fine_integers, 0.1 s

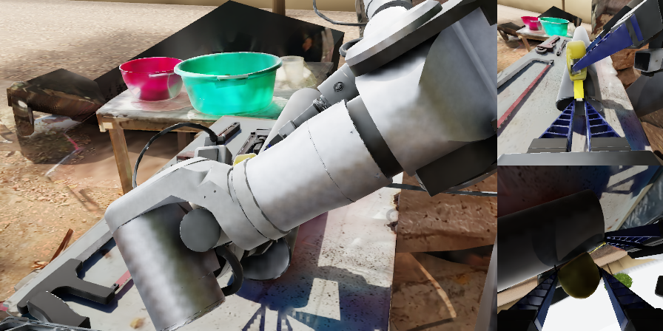R 396 175 142, 64 32 -71, -9 94 34, 79. L 378 246 100, 7 -92 -39, -97 -15 17, 21. Camera 154 819 472, 33 -85 -41, -93 -36 0
39575,17470,14217,494,24024,4626,7937,37757,24612,9990,16671,-12709,9288,2130

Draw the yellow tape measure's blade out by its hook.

39586,17482,14225,464,24023,4633,3892,37763,26128,10920,16667,-12723,9320,2205
